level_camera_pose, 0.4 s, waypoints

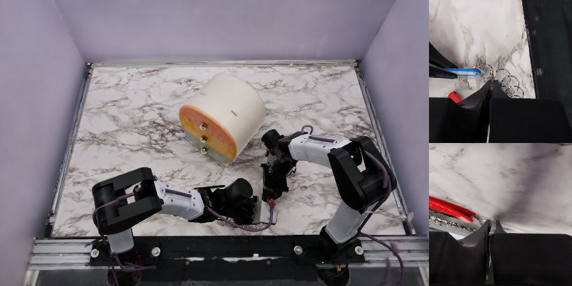R 160 951 324, -30 92 -26, 95 27 -15, 4. L 135 939 263, 80 60 -5, -14 11 -98, 3. Camera 965, 0 87 49, 100 0 0
R540738331470592474595527485004 L534735316580560495486511402003

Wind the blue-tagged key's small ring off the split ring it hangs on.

R540738331471592474595526485000 L533735316587549493486511402000
